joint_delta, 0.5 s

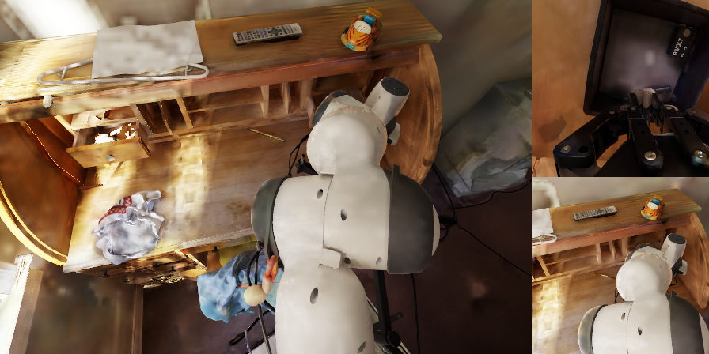R joints -20 40 -36 -97 34 133 29, 532 452 281, 5 10 -99, 14 98 11, 19. Camera 3 179 1026, 26 42 -87, 85 -53 0

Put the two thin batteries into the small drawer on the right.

R511384519404451614266481
